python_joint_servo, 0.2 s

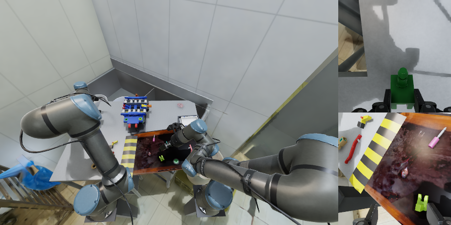R joints -42 -73 -149 -19 114 21, 270 -46 155, 2 60 -80, 54 -68 -49, 67. L joints -60 -118 -94 -68 96 29, 566 502 74, -17 0 -99, 0 -100 0, 32. Camera -92 -51 951, 63 -4 -77, -4 -100 2
right.servo_j([-0.740, -1.279, -2.605, -0.327, 1.993, 0.361])
right.gripper.move(0.067)
left.servo_j([-1.054, -2.052, -1.633, -1.184, 1.679, 0.508])
left.gripper.move(0.032)

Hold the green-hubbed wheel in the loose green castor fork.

right.servo_j([-0.603, -1.162, -2.559, -0.747, 1.762, 0.273])
left.gripper.move(0.000)
